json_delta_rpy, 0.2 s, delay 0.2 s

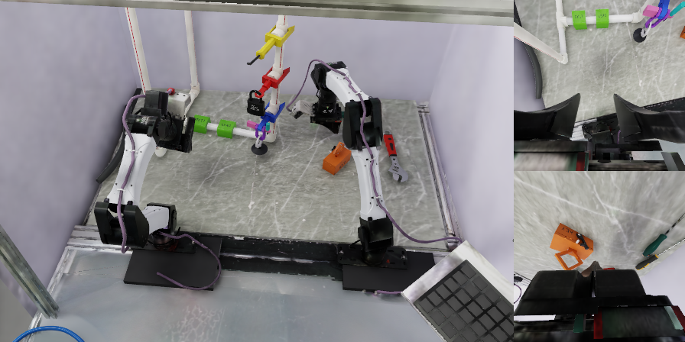R 433 -196 107, 4 -1 -100, 100 3 4, 0. L 201 277 232, 70 -16 -69, -23 -97 -1, 69. Camera -740 -45 1165, 67 7 -74, 9 -100 -1

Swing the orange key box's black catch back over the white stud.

{"right": {"position": {"x": 2.3, "y": -0.3, "z": -5.3}, "rotation": {"roll": -0.1, "pitch": 0.4, "yaw": 1.3}}}
